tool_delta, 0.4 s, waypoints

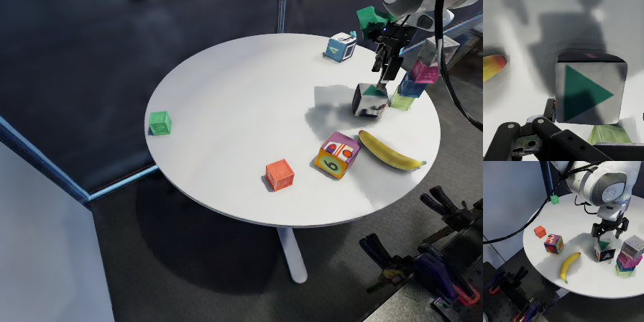R 379 422 617, 0 100 0, 20 0 98, 88. Camera 532, -5 79 62, 100 6 0

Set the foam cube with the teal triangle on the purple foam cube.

R501503560500500500500
